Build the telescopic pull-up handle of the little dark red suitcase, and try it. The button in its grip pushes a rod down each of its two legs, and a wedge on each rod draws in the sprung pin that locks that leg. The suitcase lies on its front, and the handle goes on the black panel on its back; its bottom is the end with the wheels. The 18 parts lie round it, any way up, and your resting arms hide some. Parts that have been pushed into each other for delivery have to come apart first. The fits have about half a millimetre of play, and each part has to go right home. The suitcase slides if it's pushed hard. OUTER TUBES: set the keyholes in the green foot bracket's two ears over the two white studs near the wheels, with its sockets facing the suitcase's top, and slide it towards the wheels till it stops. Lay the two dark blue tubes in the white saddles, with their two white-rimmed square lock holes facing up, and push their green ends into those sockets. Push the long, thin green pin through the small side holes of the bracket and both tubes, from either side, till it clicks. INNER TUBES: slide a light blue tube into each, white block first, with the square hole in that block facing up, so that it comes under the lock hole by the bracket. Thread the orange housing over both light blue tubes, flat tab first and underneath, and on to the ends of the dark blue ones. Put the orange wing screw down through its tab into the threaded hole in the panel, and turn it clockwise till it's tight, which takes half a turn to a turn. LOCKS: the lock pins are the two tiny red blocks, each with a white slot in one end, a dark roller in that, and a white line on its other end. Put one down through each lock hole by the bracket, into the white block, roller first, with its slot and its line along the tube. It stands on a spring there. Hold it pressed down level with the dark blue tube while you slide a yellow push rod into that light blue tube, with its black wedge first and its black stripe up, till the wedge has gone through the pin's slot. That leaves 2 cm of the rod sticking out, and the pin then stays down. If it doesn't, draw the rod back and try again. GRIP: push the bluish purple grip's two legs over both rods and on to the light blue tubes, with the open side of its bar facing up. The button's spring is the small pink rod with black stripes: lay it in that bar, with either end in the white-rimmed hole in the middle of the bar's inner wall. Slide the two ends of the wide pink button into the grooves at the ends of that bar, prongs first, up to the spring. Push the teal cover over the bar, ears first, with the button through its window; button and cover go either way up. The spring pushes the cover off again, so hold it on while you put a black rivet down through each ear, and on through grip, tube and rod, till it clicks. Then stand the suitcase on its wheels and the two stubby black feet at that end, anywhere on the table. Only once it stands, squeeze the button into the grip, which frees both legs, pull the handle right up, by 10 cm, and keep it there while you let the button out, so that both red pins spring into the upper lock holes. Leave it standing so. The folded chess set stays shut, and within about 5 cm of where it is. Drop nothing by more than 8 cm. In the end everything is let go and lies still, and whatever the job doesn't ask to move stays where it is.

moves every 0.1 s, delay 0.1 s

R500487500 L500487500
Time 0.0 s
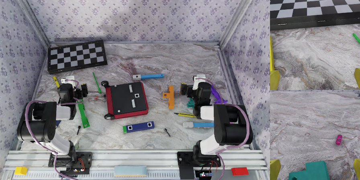C559 R579724392505546589600497497093 L414727390483547587598502518093

R500474500 L500473500
R501461498500500500500 L500461498499500500500
R501449498500500500500 L499451498500500500500
R501455489495500499500 L499456489494501501500
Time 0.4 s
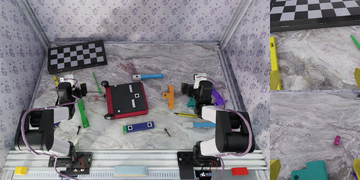C559 R579716392505545589600497497093 L414718389483547587598502518093

R502466479488499499500 L499466479488502501500
R503475470483499499500 L498472469482503501500
R503478464479499499500 L498475464480503501500
R502477459477498500500 L499474459477504500500
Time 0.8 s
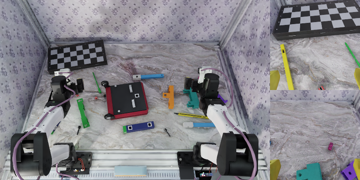C559 R581703387506553585600495496093 L413705384484554583598504517093

R501476456476497500500 L500474455476505500500
R501474451475497501500 L500472450475506499500
R500474448474497502500 L501471445474506498500
R499474445474497503500 L503471442473506496500
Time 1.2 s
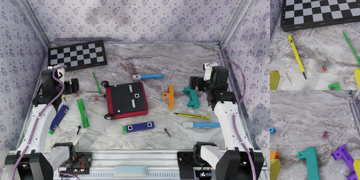C559 R582693379506566575600494498093 L412695375486566573599506514093

R498474444474496504500 L504471441474507495500
R497479448476496504500 L505476445476507495500
R496485452477496505500 L506482449477507494500
R495494460479496505500 L508490458480506494500
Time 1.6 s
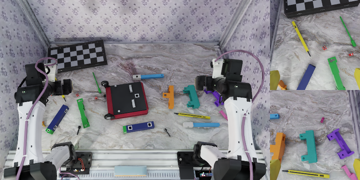C559 R583680367504578562600495500093 L411682362491579560599504510093

R495497466482497505500 L507492464483505495500
R494500476488497504500 L507496474489504496500
R494501483492497503500 L506497482493503497500
R495501489495498502500 L505498488496503498500
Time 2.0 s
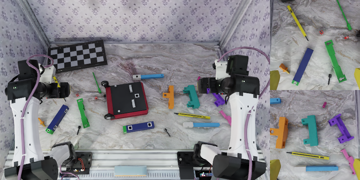C559 R583678360501586550600498501093 L412680354496587549600501506093

R496499493497498502500 L503496492498502499500
R497497495 L502495495
R497496496 L502494496
R498497497 L501495497
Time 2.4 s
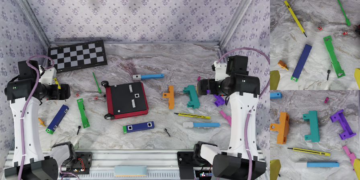C559 R583679358500588548600499503093 L413680352497588547600501505093

R498499498 L501497498
hold
hold
hold
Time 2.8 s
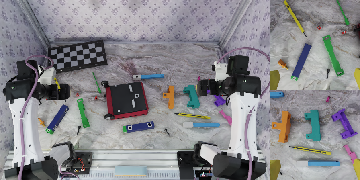C559 R582678357498588547600500504093 L413679351498588547600500504093

hold
hold
L505514504495498497462
L510528508491495494462
L515550512484490492481
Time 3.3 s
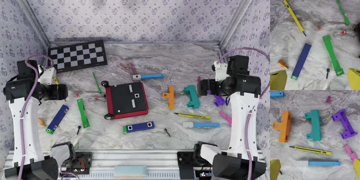C559 R582678357498588547600500504093 L414680352498589545600499505065

L519568515479486491500
L518576518477482493500
L516575521478479497500
L513568520481479501500
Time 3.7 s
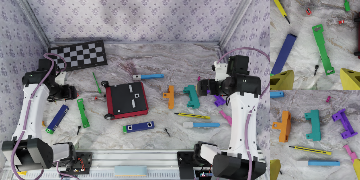C559 R582678357498588547600500504093 L422702356506598519598491516056

L512563519483480503500
L507553513487482505500
L504547509490485505500
L500538502494489505500
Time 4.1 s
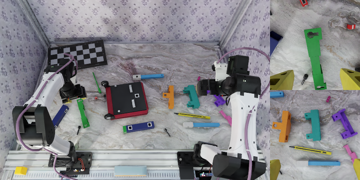C559 R582678357498588547600500504093 L427717362505600504596494529056

L498533499497493505500
L496524496498496505500
L496517496498497504500
L496513495498498504500
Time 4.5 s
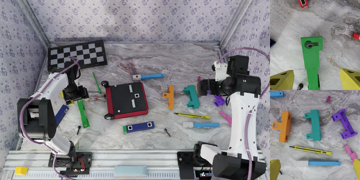C559 R582678357498588547600500504093 L427724364504600503594495535056

L496512493497498504500
L496512491496498504500
L496512491496498504500
L497510492496498504500
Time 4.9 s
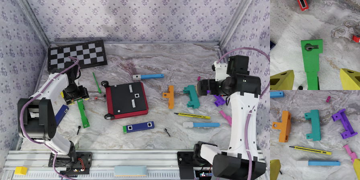C559 R582678357498588547600500504093 L427725364503600503593496535056

L498506495498499503500
L499502498
hold
hold
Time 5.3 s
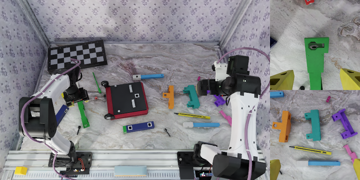C559 R582678357498588547600500504093 L426727362500600501593500537056

hold
hold
L500510498
L500521496
L500524497
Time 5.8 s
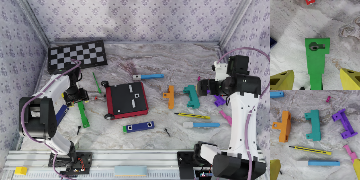C559 R582678357498588547600500504093 L426729361500600500593500537056

L501522501
L501518506
L501518506
L501512506
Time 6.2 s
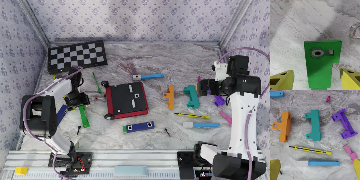C559 R582678357498588547600500504093 L426736360500600499593501537056

L501506505
L501502504
L500501502
hold
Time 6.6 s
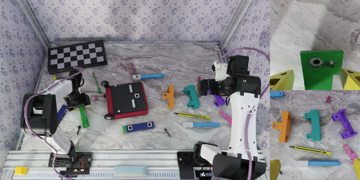C559 R582678357498588547600500504093 L426738361500600501593500536056

hold
hold
L500501500499500500460
L500501500499500500460
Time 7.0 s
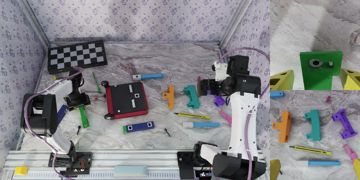C559 R582678357498588547600500504093 L426738361500600501593500536046

L500500500499500500477
L500500500499500500488
L500500500499500500488
L500500500499500500488
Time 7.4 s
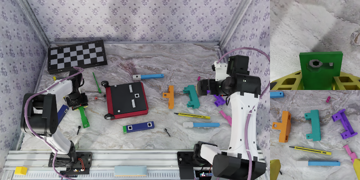C559 R582678357498588547600500504093 L426738361500600501593500537026

hold
hold
hold
hold
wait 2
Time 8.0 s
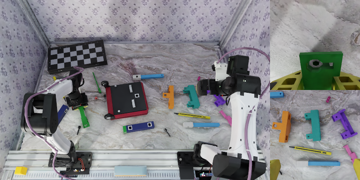C559 R582678357498588547600500504093 L426738361500600500593500537026

hold
R487504508497502505460 L501484501502500500490
R473507517494504511460 L502469502503501500490
R454511528488509521470 L510453511513504500490
R441513534484513528490 L517440520525507499490
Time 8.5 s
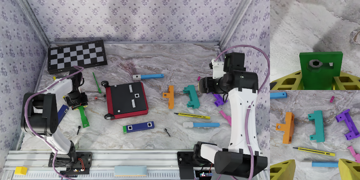C559 R578680361494590544600505503052 L427736361500600500593500536026

R431511535480518534495 L528430527537512498490
R426509531477520538500 L534425533544514497490
R423505526474522539500 L540424535548516496490
R422502521471522540500 L544424534550517495490
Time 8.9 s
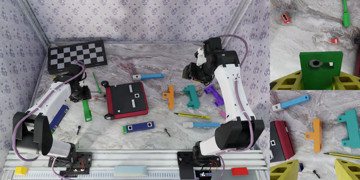C559 R559684375473592530594532487045 L436717368504595531597489523026

R422498514467520539500 L547421530551519494490
R422495509464518539500 L550415528552521493490
R424492502461516537500 L552412523553523492490
R425490496458514535500 L554409518554524492490
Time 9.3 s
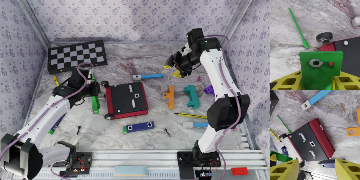C559 R537684385446583515574555461045 L451700373519575563598480495026

R433488490458511531500 L555413511555526492490
R440487486459508528500 L556414506555528492490
R451490482464506522500 L555421502556530493490
R458493481469504518500 L556423497556533493490
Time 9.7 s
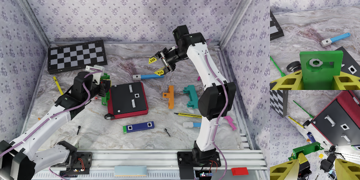C559 R517682387425566499552557437045 L467688375540547579591485462026

R466498482477502512500 L556432494557535495490
R472504486483501509500 L556440491556536496490
R481508489487501505500 L552451490555535497490
R489509490488500503500 L548455487554534498490
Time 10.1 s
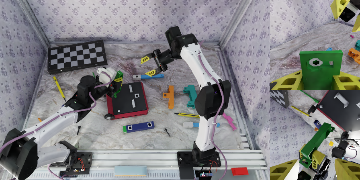C559 R508681384419557491544552427045 L485685377568519571571508430026

R493505491491500503500 L540457486551530497490
R495505491491499503500 L532457485547527496490
R495505490491499503500 L522458485541521494490
R495506489491499502500 L515458486535516493490
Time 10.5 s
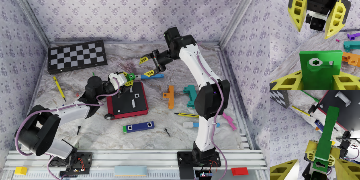C559 R507681385418556491543551426045 L497689377585505553549530418026

R496506490492499501500 L507454488529511492490
R497505493494499501500 L502453490524507492490
R498503495496499500500 L499454492521504492490
R500504497497500500500 L498458494518503493490
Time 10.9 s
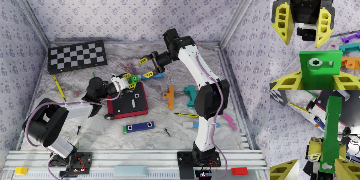C559 R506682383417554488543549424045 L499687376588499547543538418026

R500503498 L497460495517502493490
R501502498 L497462495516502493490
L497464496514501493490
L498468496512501494490
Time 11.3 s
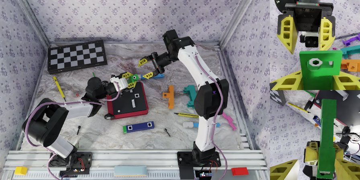C559 R506683382417554487543547423045 L499685376589495545543541420026

L498475496509501496490
L498482497506500497490
L499490498503500498490
L500498500
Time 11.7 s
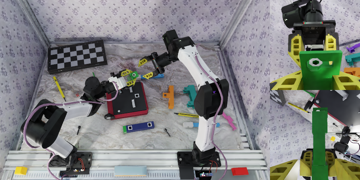C559 R506683382417554487543547423045 L499677375589486543544547424026

L500503501
L500504501
L500504501
L500504501
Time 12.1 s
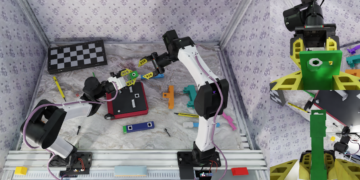C559 R506683382417554487543547423045 L499676374589486543544548424026

L500504501
L500504501
L500503501
L500503501
L500503501
R491501496 L500503501
R482504491 L500503501
R478505491 L500503501
R479500495505500500500 L500503500
R484496503507502501500 L500503500
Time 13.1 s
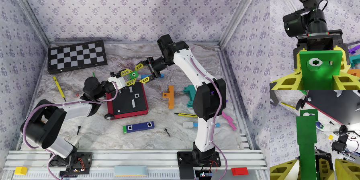C559 R500688378418554482545542421045 L499677374589486543544547424026

R485498504506502500500 L500502501
R491497505506502500500 L500502501
R495494506506502500500
R499494506506502500500
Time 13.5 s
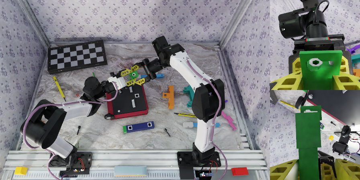C559 R497689377418554482545543422045 L499677374589487543544547423025

R500494506505502500500
R500493505505502500500
R500493505505502500500
R501493504504501500500
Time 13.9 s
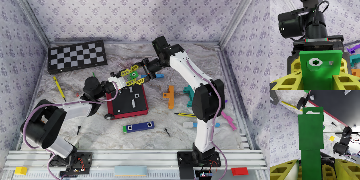C559 R497689378417554484544544422045 L499677374589487543544547423025

R501495502503501500500
R500497501
R500498501
hold
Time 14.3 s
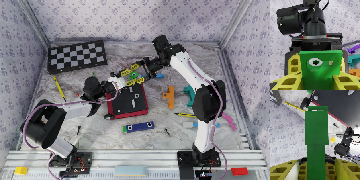C559 R497687379417554486543546423045 L499677374589487543544547423025

hold
hold
R500500500500500500464
R500500500500500500464
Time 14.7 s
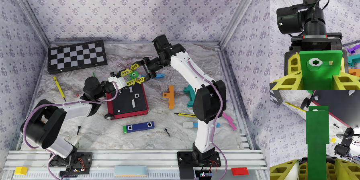C559 R497687379417555487543547423026 L499677374589487543544547423025

R500500500500500500483
R500500500500500500486
R500500500500500500486
R500500500500500500486
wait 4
R500500500500500500522
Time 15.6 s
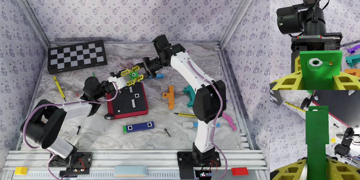C559 R497687379417555487543547423023 L499677374589487543544547423025

R500500500500500500522
R500500500500500500516
hold
hold
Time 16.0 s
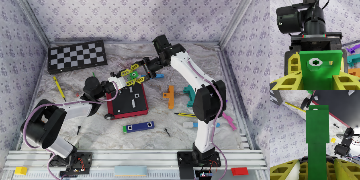C559 R497687379417555487543547423043 L499677375589487543544547423025

hold
R508495502
R517490504
R523486504
R527482505
R523486502
R518489498
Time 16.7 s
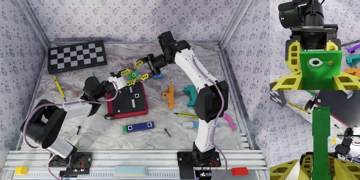C559 R502683381417555490542549423043 L499677375589487543544547423025

R510496495497497501500
R506499495496498501500
R503501497497498502500
R502500498497498502500
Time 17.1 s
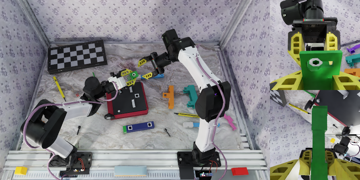C559 R505681381418556489543548424043 L499677375589487543544547423025

R502500499497498502500
R502500499497499502500
R501500500497499502500
R500502501
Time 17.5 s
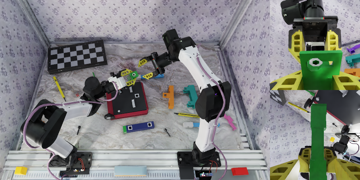C559 R506680380418555488543548424043 L499677375589487543544547423025

R499503501
R499505502
R500506502
R500505502
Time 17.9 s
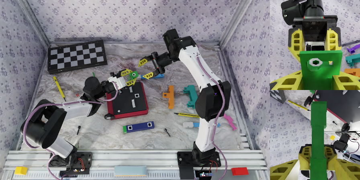C559 R506680380417554487543548424043 L499677375589487543544547423025

hold
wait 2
R493507500
R485514500
R482518499
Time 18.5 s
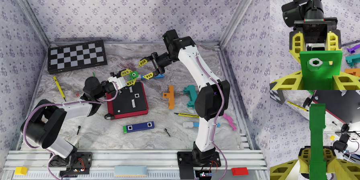C559 R506682381417554487543547423043 L499677375589487543544547423025

R480519499499500500500
R480515499
R482513501
R483514500
